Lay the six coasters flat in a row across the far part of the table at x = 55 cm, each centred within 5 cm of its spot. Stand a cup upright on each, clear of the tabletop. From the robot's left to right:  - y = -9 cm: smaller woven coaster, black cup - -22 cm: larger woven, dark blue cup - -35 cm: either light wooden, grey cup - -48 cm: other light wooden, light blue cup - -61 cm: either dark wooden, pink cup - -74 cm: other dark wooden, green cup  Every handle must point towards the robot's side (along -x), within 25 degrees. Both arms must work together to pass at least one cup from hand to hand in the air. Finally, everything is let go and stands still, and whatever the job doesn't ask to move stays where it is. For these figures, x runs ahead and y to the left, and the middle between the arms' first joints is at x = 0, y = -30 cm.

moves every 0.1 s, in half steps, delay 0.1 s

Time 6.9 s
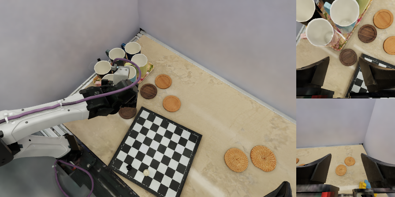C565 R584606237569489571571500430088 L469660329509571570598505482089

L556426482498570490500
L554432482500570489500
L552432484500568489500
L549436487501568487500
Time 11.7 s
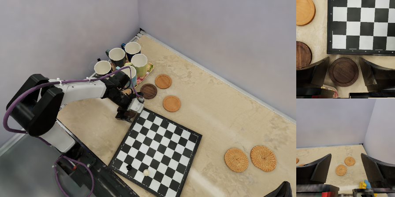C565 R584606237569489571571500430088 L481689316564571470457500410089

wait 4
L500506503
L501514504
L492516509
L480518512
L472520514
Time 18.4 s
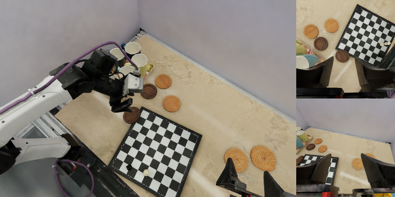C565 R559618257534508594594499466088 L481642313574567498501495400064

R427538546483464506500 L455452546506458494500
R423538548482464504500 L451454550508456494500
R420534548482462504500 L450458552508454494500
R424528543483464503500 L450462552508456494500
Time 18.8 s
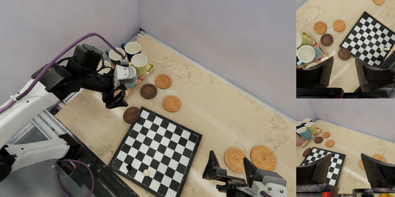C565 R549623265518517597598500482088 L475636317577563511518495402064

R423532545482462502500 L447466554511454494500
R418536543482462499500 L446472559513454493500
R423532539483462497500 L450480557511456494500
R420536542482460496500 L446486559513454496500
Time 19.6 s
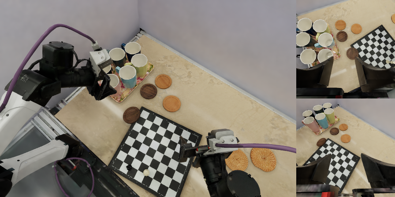C565 R530631280487531594599500514088 L462630328572556541552497414064

R424538532483462495500 L444486560514454497500
R421544532482460493500 L440484562516452496500
R420548531482458493500 L437480562516450496500
R425544528484460493500 L440482559517454497500
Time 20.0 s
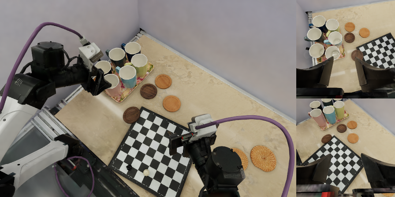C565 R521636287473538588596499530088 L455628333565552555566497425064

R424550526483458492500 L437478562517452497500
R423554525482456490500 L434478562518450498500
R425548522483460492500 L437480559517452497500
R424554521483458492500 L438480554517454500500
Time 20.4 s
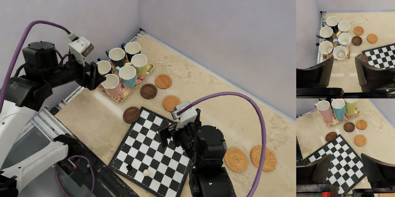C565 R512642295460545580589498545088 L449626339555548568578498438064

R422560516482456490500 L441480552517458500500
R429556515484458490500 L445480547516462501500
R427560515483458489500 L455484537513470501500
R425566511481456487500 L465488530511476500500
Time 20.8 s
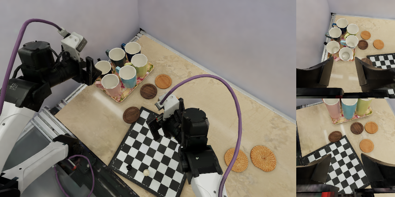C565 R504650301451551570581497559088 L444625343547545576585499447064

R428560511483458489500 L472490523510482501500
R427566509483456489500 L473490522510484501500
R428572505480456489500 L475490520509486503500
R431568502480458489500 L475490520509486503500
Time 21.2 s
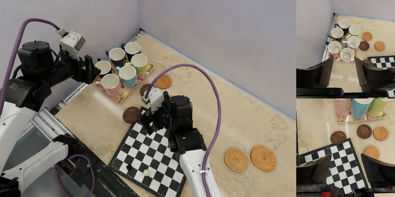C565 R495657307443558559570496571088 L444625343546544577586499449064

R429572501481458487500 L480492517509488503500
R429578495481458487500 L486494511506492503500
R432576495481458487500 L494496506504496501500
R447562485483466492500 L497498503
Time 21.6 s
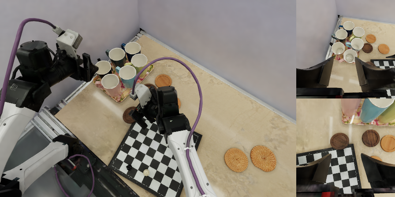C565 R487666314439563548558494581088 L441624345541542581589502454064

R457560475483474495500
R466552469484480496500
R466546475487482499500
R464544479489484500500
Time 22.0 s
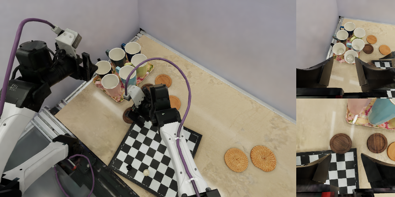C565 R484673315438567542552494586088 L441623346541541581589502454064

R469544475489486500500
R471538475487488502500
R473532476490488502500
R474530478492490503500
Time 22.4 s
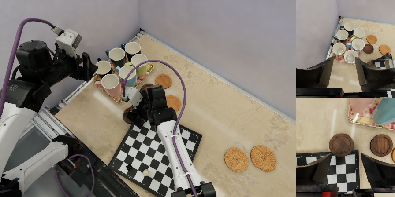C565 R482677315438568539550496587088 L441624346541541581589502454064

R474530478492490503500
R473532479492490503500
R474532478492490503500
R476530476492490503500
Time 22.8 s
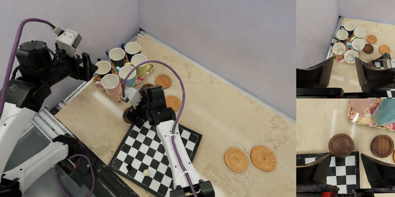C565 R482679315438568539550496587088 L441624346541541581589502454064

R477522478492490503500
R479518476493490504500
R479518476493490504500
R479518476493490504500
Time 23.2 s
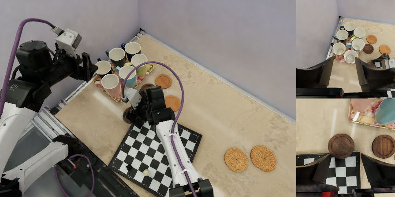C565 R481680315438568538549496587088 L441624346541541581589502454064

R481518476492492503500
R486520478493494501500
R494518483493496499500
R500514489
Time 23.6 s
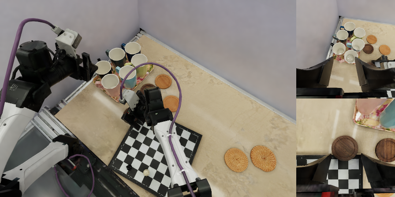C565 R478681313435568534546499589088 L441624346541541581589502454064

R504502499
R504496499
R504492501
R503492503
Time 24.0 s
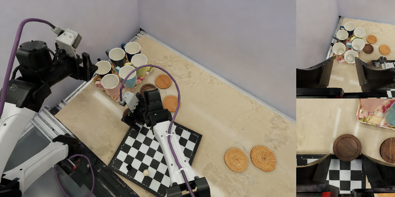C565 R478683312435569533545500589088 L441624346541541581589502454064

R503492503
R503492506
R503490506
R501490507
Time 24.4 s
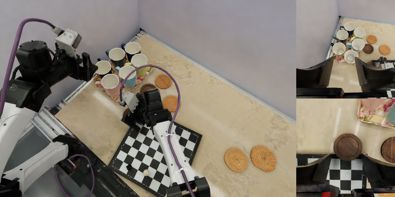C565 R478683311436569532545500589088 L441624346541541581589502454064

R501490507
R503492506
R503496503
hold
hold
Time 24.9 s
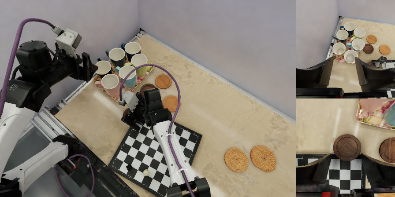C565 R478682312435569533545500589088 L441624346541542581589502454064

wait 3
R500504506500502497500
R499508507499504493500
R494514509497504492500
R492522509496502493500
R486536503493502493500
R482546496491500494500
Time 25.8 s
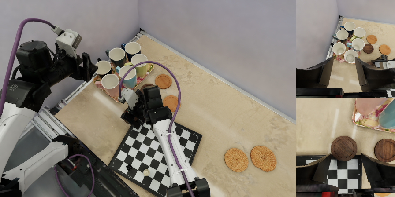C565 R478681315437569535546497589088 L441624346541542581589502454064

R476542496491500494500
R473534499494500497500
R480526500
R487522496494502497500
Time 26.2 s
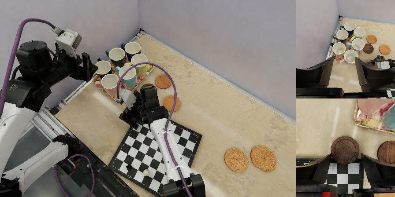C565 R476684315437570534545498589088 L441624346541542581589502454064

R491518497494504497500
R491518497494504497500
R493520496494504497500
R491522494494502497500
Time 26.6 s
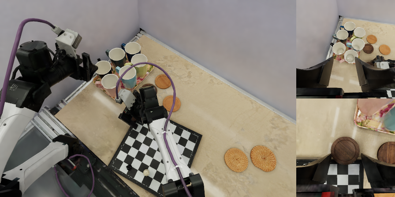C565 R476684316437570534546497589088 L441624346541542581589502454064

R493520493494502497479
R496516496496502499479
R497506497497502500482
R501506499497502500482
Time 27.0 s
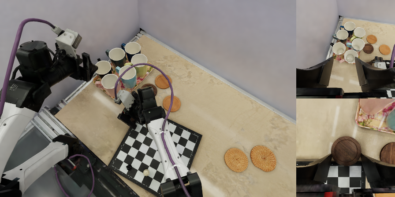C565 R475685315438571534546498589086 L441624346541542581589502454064

R501506499499500499482
R504476496
R508448494
R537420485500510500490
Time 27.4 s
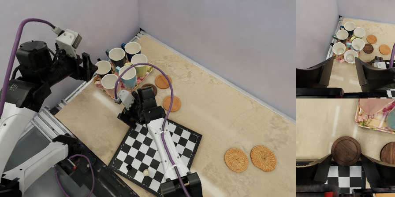C565 R475685314439572533547499588086 L441624346541542581589502454064

R561396481504522504490
R585394474506532506490
R596376482513536507490
R602374499520540508490
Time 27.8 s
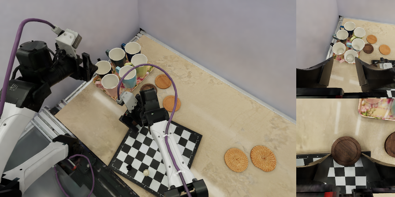C565 R482679307443575533555505583086 L441624346541542581589502454064

R596386505523540508490
R592402498523538508490
R588408496521536507490
R588408496523536505490
